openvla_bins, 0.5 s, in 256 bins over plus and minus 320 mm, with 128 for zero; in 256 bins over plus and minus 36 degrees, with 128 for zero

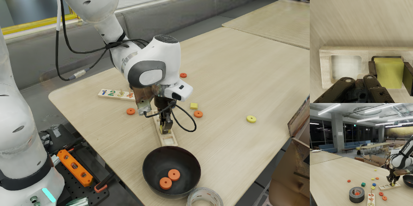R 34 92 817, -1 80 61, -21 -59 78, 31. Camera 602, 0 -79 -61

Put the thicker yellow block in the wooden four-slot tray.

128 130 130 128 128 127 136
